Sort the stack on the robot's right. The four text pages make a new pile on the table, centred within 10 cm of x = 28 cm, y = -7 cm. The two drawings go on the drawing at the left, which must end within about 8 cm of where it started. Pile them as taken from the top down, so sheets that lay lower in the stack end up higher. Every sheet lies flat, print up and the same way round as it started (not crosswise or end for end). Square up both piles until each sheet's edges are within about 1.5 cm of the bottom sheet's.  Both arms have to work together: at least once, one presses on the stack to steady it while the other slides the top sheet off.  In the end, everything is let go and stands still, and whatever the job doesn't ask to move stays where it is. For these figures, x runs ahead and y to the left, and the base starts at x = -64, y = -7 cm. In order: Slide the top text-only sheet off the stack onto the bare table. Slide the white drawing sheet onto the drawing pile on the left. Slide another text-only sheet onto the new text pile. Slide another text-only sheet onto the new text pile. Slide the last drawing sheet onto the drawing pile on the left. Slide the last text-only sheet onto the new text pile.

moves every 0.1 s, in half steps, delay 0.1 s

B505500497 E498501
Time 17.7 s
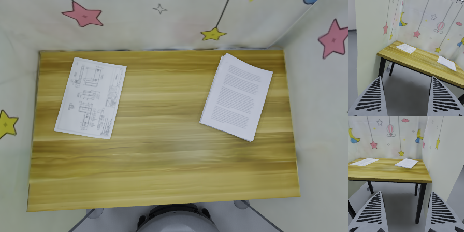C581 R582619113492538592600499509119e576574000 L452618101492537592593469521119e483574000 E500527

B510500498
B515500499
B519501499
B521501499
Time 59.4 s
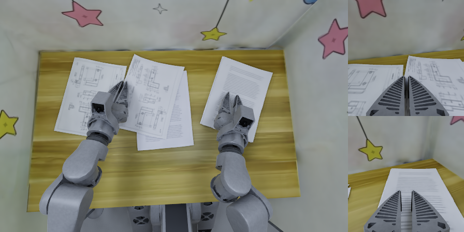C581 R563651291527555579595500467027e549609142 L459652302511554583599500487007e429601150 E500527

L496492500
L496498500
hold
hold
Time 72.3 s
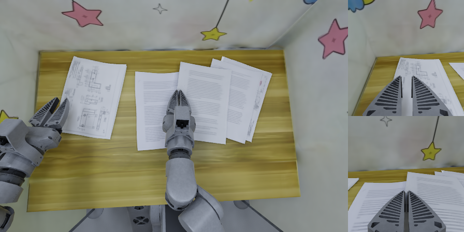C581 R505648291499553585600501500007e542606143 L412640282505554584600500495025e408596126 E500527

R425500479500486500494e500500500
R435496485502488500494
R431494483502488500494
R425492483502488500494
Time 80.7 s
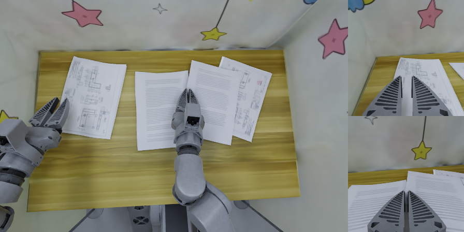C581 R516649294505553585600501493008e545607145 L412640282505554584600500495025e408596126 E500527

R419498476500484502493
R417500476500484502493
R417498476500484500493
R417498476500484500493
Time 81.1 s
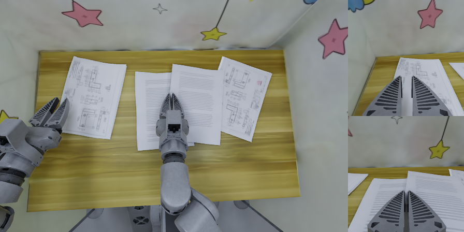C581 R500649289496553585600501504008e543607143 L412640282505554584600500495025e408596126 E500527

R417496476500486500493
R417494478502486500493
R417492480502484502493
R427500485502488502493
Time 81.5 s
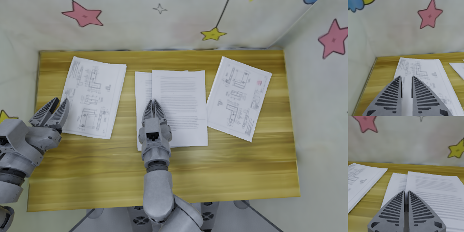C581 R484650283487553584599501515008e540606142 L412640282505554584600500495025e408596126 E500527

R433508487502494502493
R444512490
R458512494e496494510
R478504501e503498512
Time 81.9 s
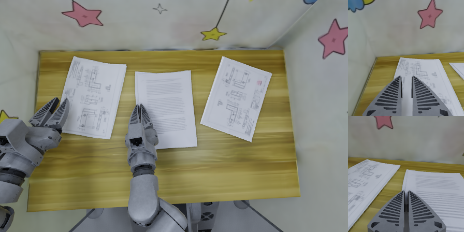C581 R472655279484553583598501519008e538604142 L412640282505554584600500495025e408596126 E500527

R500494510
R502490508
R500490506
R500490504
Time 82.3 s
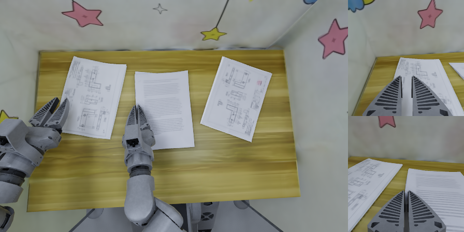C581 R472655280484553583598501518008e538604143 L412640282505554584600500495025e408596126 E500527

R498494502
R498496502
hold
hold
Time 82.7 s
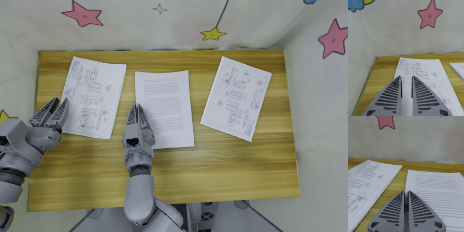C581 R472654281484553584598501518008e538604143 L412640282505554584600500495025e408596126 E500527

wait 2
R500500500500498500521
R500500500500498500521
R498500500500500500518
hold
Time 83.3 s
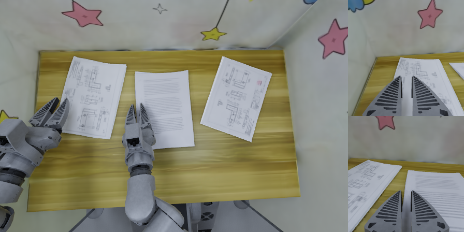C581 R472654281484553583598501518027e538604143 L412640282505554584600500495025e408596126 E500527

hold
hold
hold
R504482500
R508466502
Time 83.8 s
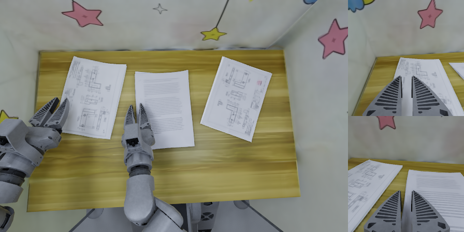C581 R472652281484552584598501518027e538604144 L412640282505554584600500495025e408596126 E500527

R526476507500504500500
R544492512498508500500
R575504519498512500500
R601508526498516500500
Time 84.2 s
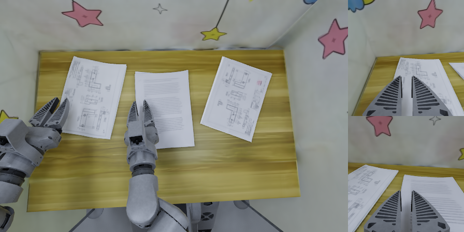C581 R480648284487552585599502514027e540605144 L412640282505554584600500495025e408596126 E500527

R621510531498520498500
R623508531498520498500
R625508531498520500500
R625508531498520500500
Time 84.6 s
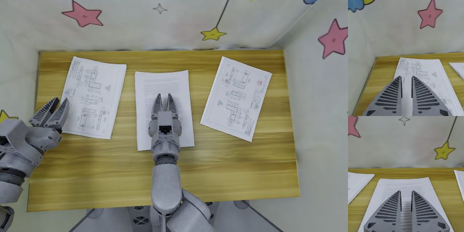C581 R508648292501552585600502498027e546607146 L412640282505554584600500495025e408596126 E500527

R625508531498520500500
R625508531498520500500
R625506533500520498500e505496512
R623502535500520498500e501492518
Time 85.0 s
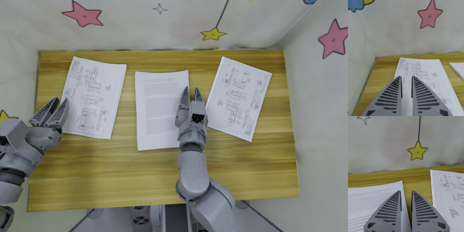C581 R531648299513552585599501484027e549607148 L412640282505554584600500495025e408596126 E500527

R593508526498516502500
R577506523498512500500
R551516516500508500500
R532526509
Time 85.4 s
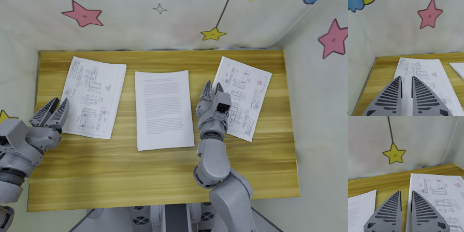C581 R547651303520552583597501476027e550606151 L412640282505554584600500495025e408596126 E500527

R516534505
R512534501e492498498
R506522500e490498498
R498514496
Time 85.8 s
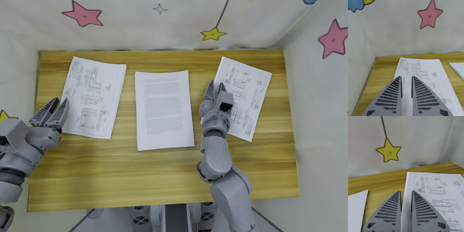C581 R549655304521552583597501475027e550606152 L412640282505554584600500495025e408596126 E500527

R500506496
R500506498
R500504498
R500504498
R502504498
hold
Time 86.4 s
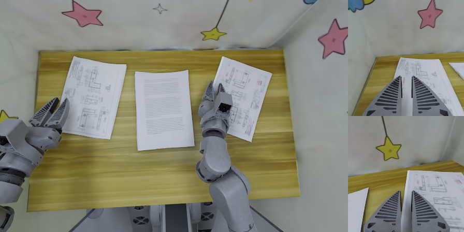C581 R549656304520552583597501475027e550606151 L412640282505554584600500495025e408596126 E500527

hold
hold
hold
R500500500500502500473
R500500500500502500473
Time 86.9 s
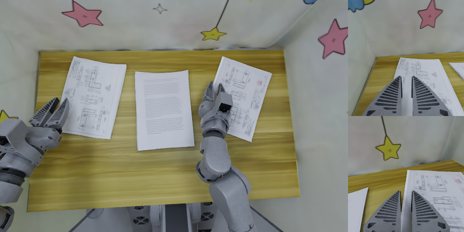C581 R549656304521552583597502475010e550606151 L412640282505554584600500495025e408596126 E500527

R500500500500500500491
R502498500500500500494
R502498500500500500494
R500500500500500500494
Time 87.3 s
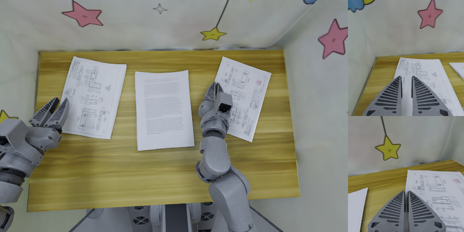C581 R549656304521552583597502475007e550606151 L412640282505554584600500495025e408596126 E500527

R498484500
R496468500
R484472503498502500494
R470482507
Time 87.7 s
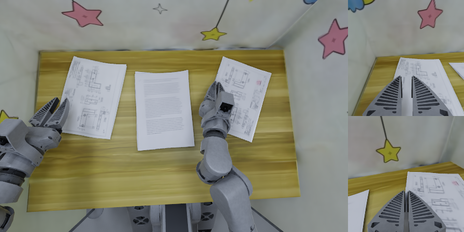C581 R548652304522553582596501473007e547604153 L412640282505554584600500495025e408596126 E500527

R450492510500504500494
R435496511500508500494
R437496513502506500494
R447494514502504500494
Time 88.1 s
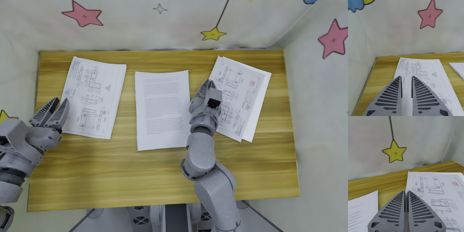C581 R538652306526553581595501469007e541600156 L412640282505554584600500495025e408596126 E500527

R472508509
R484516505
R494510502
R494500502
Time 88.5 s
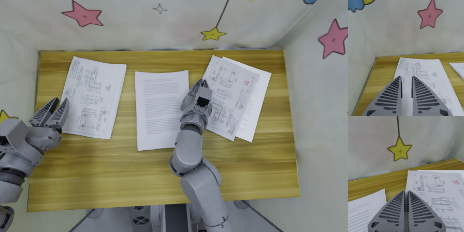C581 R536655306527553580595501468007e539597157 L412640282505554584600500495025e408596126 E500527

R494496504
R494496504
R494494502
R494494502
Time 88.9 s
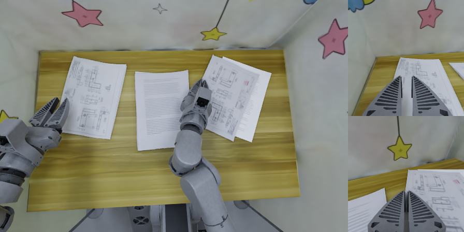C581 R535655306527553581595501468007e538597157 L412640282505554584600500495025e408596126 E500527

R496496502
hold
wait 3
R500500500500500500522 L532502505
R500500500500500500522 L564506513500502500500
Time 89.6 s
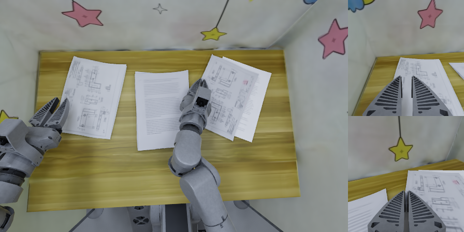C581 R535654306526553581595501468010e538597157 L414641282504554584600500495025e409597128 E500527

R500500500500500500518 L603506523500506500500
L619504527500508500500
R502482498 L627500530500508498500
R504466498 L625500529502506500500
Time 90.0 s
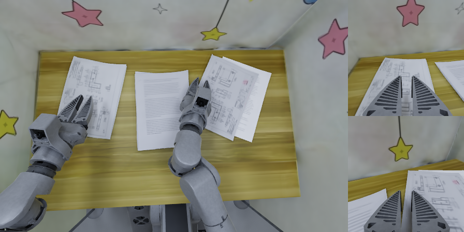C581 R535652307526552581595501469027e539598157 L437644286509555583599500490025e416601133 E500527

R519478487498502500473 L629500532502506500500
R531496475498502500473 L629500532502506498500
R562508457498504500491e532540461 L625502532500506498500
R585512442496506500500 L627504532500508500500
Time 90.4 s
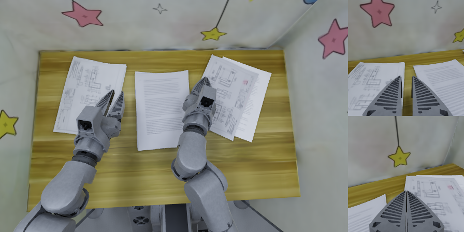C581 R542647302527551581595502467000e542602151 L466646292513555582599500484025e429604143 E500527

R601516428496508498500 L627502532502508500500
R608516423496508500500 L625500534502506498500
R612516419496508500500 L627500534502506498500
R610514421498508498500e523530427 L629498534502506498500
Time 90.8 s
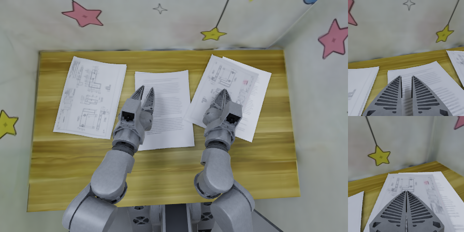C581 R563647289531551580593502462000e549610140 L492648297517555582598500479025e441603153 E500527

R606516423498506498500e517524429 L629500532502506500500
R598518420496506500500 L629500532502506500500
R583514434496506500500 L631500534502508498500
R564514449 L629498534502508498500
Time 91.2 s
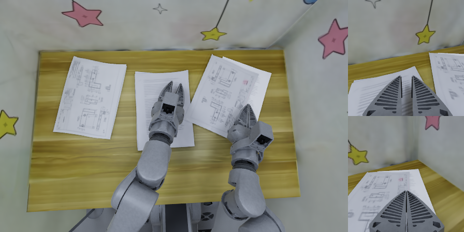C581 R579648278535551578591502458000e553614130 L515650302521555581597500475025e452600161 E500527

R542526466 L605496529e566462543
R527538475e499502476 L585496524502504500500
R513542487e493500484 L557510515
R504546490 L534522511
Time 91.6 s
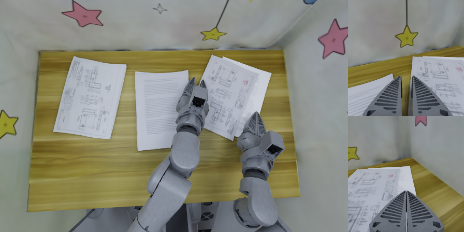C581 R585653274535552578591502459000e556615125 L532652306524554580596500472025e462594168 E500527

R504534494 L514530507
R504524496 L506530502
R502512496 L502516502
R502506496 Le494494508
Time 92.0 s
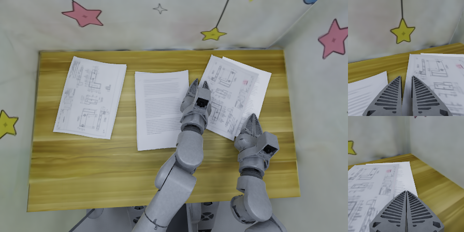C581 R585657274535552578591502458000e555615124 L534658307523554581596500472025e465592170 E500527

R502504496 L502496502e494494508
R502504496 L492496506
R502504496 L496498504
R500504496 L498498502
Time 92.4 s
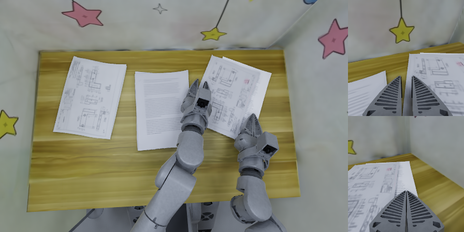C581 R585658273535552578591502458000e555615124 L534658306524554581596500472025e464591170 E500527

R500504496 L498498502
hold
hold
hold
hold
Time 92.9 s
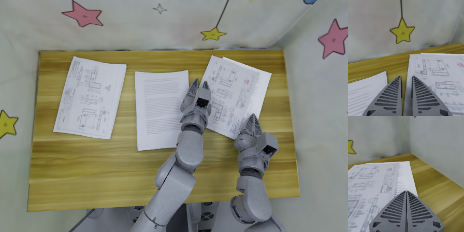C581 R585658273535552578591502458000e556615123 L534657307524554581596500472025e464591170 E500527

hold
L500498500500500500475
L500498500500500500475
L500500500500500500492
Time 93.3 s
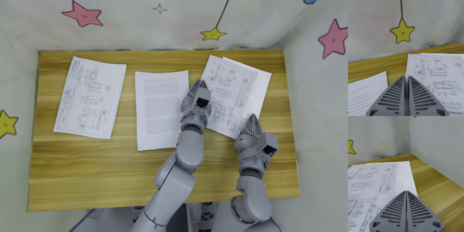C581 R585658273535552578591502458000e556615123 L534657307524554581596500472008e464591170 E500527

L500500500498500500493
L500500500498500500493
L500486498
L500472498
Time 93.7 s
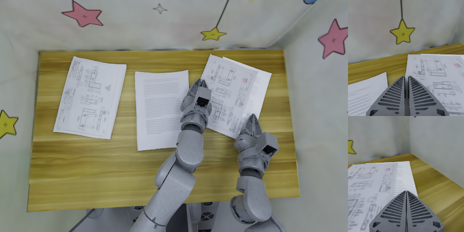C581 R585658273535552578591502458000e556615123 L534655307524554581596500472008e464591171 E500527

L500464500
L498470498
L498484498
hold
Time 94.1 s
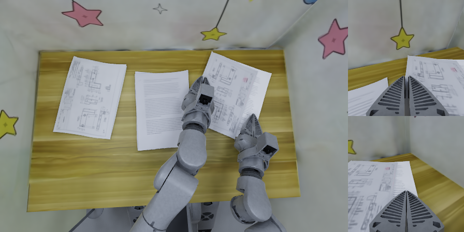C581 R585658273535552578591502458000e556615123 L534649307524554581596500472008e463591170 E500527

L498504498
L498504498
hold
hold
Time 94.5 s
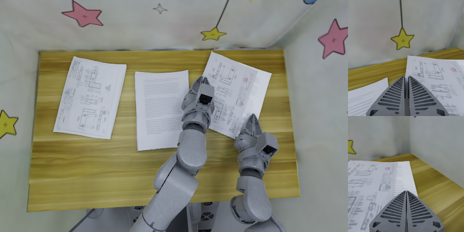C581 R585658273535552578591502458000e556615123 L534650307524555580596500472008e462592170 E500527

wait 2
L474500499
L448500498
L430502495500498500493
L428504493500496500493
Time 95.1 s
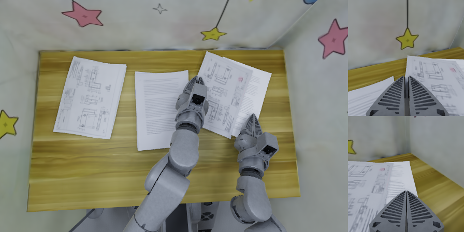C581 R585658273535552578591502458000e556615123 L526649307523554581596500472008e458594168 E500527

L428504493
L430504493500498500493
L428504495500496502493
L428506493
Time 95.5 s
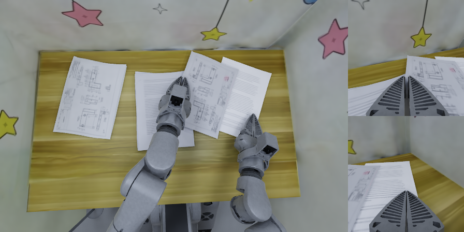C581 R585658273535552578591502458000e556615123 L509649306521554581597500475008e449598163 E500527

L430504493500498500493
L428504493
L430504493500496500493
L428504493
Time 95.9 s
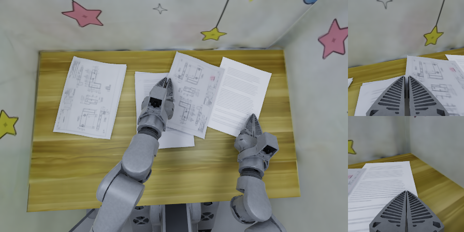C581 R585658273535552578591502458000e556615123 L497649305519554582597500477008e442599160 E500527

L432504493
L428504495500498502493
R500496498 L428502495500496502493
R500490498 L430502493
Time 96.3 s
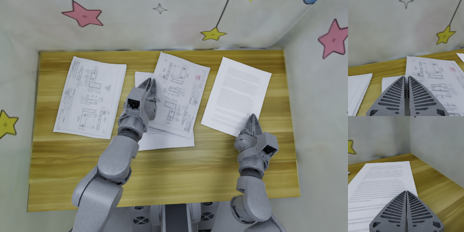C581 R585657273535552578591501458000e555615124 L481649304517554582598500480008e434600155 E500527

R500470500 L432502493500498500493
R500454502 L430504493500496500493
R487456513500500500528 L430504493
R479468523500498500528 L430502495500498500493
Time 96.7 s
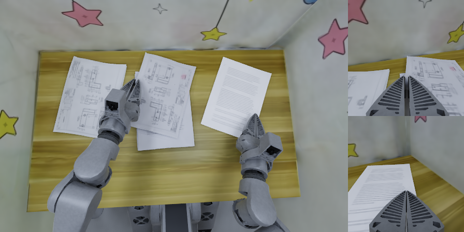C581 R585651273535553577591501458008e554614126 L468650302516554582598500481008e428599152 E500527

R452482544500494500520 L428498497
R435494559500492500500 L430496497500496500493e479498483
R419494577502490500500 L430498497e481498483
R412488588502488502500 L434502493
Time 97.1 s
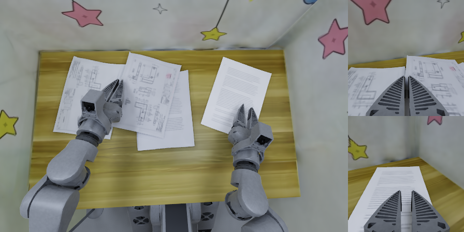C581 R572651283531553579593500464027e551612134 L454649302514554583599499484008e422598149 E500527

R406486592502486502500 L428504495500496502493
R406484592504488500500 L424502497
R425486575504490500500 L430502495
R441488559502492502500 L428502495500496500493
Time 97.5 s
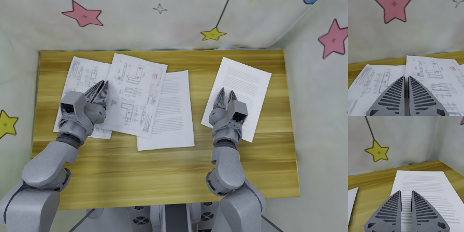C581 R553651300523553581596501473027e547607147 L438650301512555583599500486008e417596146 E500527

R464504538 L428502495
R477518525 L430502495
R489526512e514502509 L426502497502496500493
R496524508e518504505 L426502497
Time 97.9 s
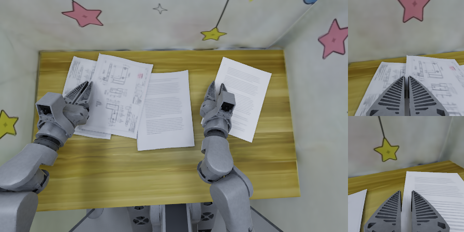C581 R549656304521553582597502474027e547605151 L423650300510554583599500488008e412593144 E500527

R510510506 L430504495500496500493
R504498504 L426500497
R500496504 L432508499
R500496504 L436514499
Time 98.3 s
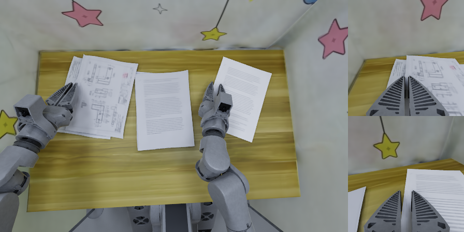C581 R550657304522553582596501474027e548605152 L412651299509555583599499490008e409591143 E500527

R498496504 L448520500
R498496502 L458520500
R498496502 L478510501
R500496502 L494502502
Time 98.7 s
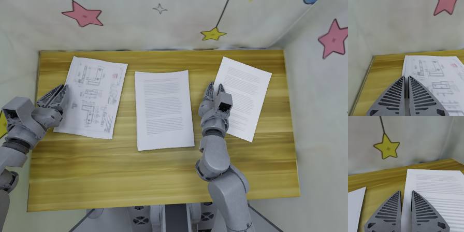C581 R549657304522553582596501474027e548605152 L403655298509555583600499490008e407589144 E500527

Re508504500 L500498504
hold
R506498502
hold
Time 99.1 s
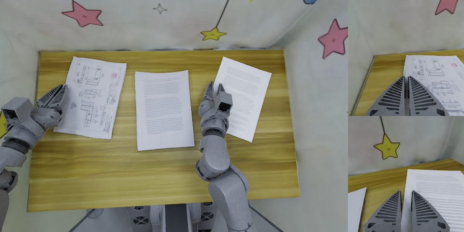C581 R549657304521553582596501474027e549605152 L403655298509554584600499490008e407589144 E500527

hold
hold
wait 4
L502492500
L504484500500504500493
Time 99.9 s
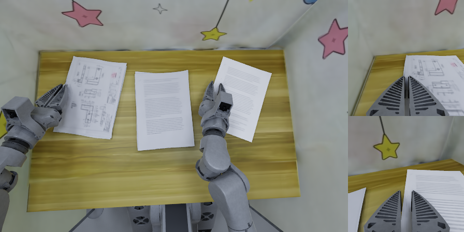C581 R550657304522553582596501474027e549605152 L404655299509554584599500490008e407588144 E500527

L502496498
L500510498500504500493
L502512498
hold
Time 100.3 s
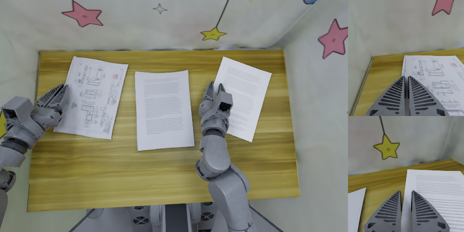C581 R550657304522553582596501474027e549605152 L404655298511554583599500487008e407588144 E500527

hold
hold
R500498500500498500473 L498500500500500500519
R500500500500498500473 L498500500500500500519
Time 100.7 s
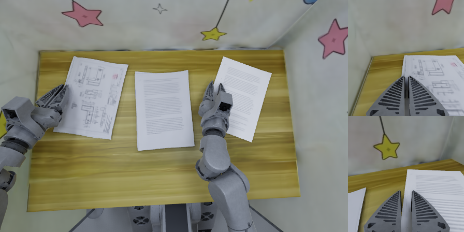C581 R550657305522553582596501474009e549605152 L404655298511554583599500487010e407588144 E500527

R498500498500498500491 L500500500500500500516
R496502498500500500493
R498504498500500500493
R498504498500500500493
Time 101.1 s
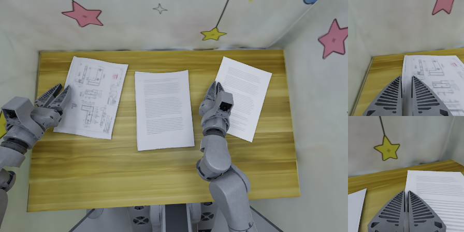C581 R549656305521553582597502474008e549605152 L404655298511554583599500487025e406588144 E500527

hold
R500478500 L500480498
R500456500 L502460496
R484460493500496500493 L509460482
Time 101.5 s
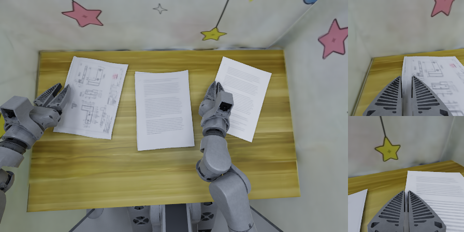C581 R548651304521552583597502475008e549605151 L405649298511554584599500487025e406588141 E500527

R470474489 L515472467
R445490482498492500493 L531472441
R427498477498488500493 L543468422
R431502477498488500493 L543478426
